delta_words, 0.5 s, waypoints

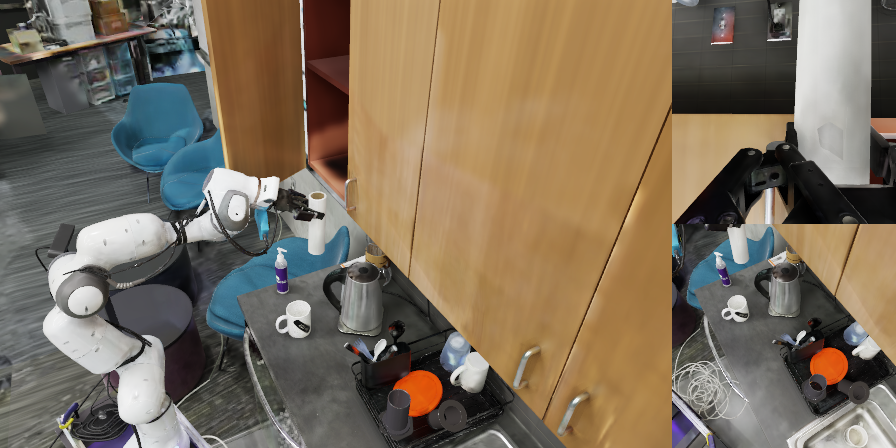R -52 805 1221, 85 47 24, -28 1 96, 52. Camera 1341, 0 57 82, 100 0 0

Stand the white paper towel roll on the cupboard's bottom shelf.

R left 13 up 179 away 90 tipaway 1 ccw 14 close 39
